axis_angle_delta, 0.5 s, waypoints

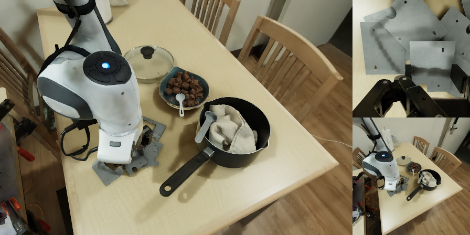R 391 -88 26, 0 7 -100, 94 33 2, 58. Camera 372 -392 586, 27 55 -79, 92 -40 4

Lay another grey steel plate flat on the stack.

position: -1.0 15.4 5.2; rotation: -0.05 -0.06 1.00 32.5; gripper: 4.5
